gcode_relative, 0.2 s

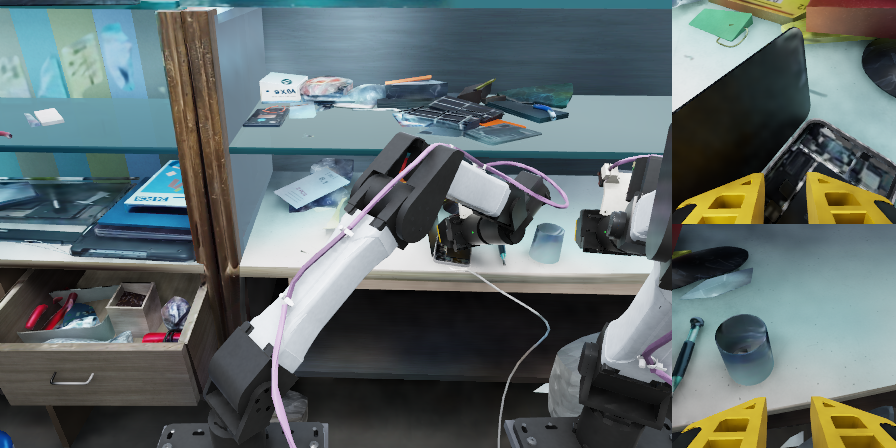R 315 -339 113, 86 -18 -47, -20 -98 0, 18. L 463 -136 34, 82 30 -48, 36 -93 2, 17. Camera -370 113 510, 88 -2 -48, -2 -100 0

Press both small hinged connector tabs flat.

T1 G91 G1 X0.0 Y0.0 Z0.0 A0.0 B0.0 C0.0 S18.3
T2 G91 G1 X0.8 Y1.3 Z-3.4 A-0.7 B-0.5 C0.0 S11.2
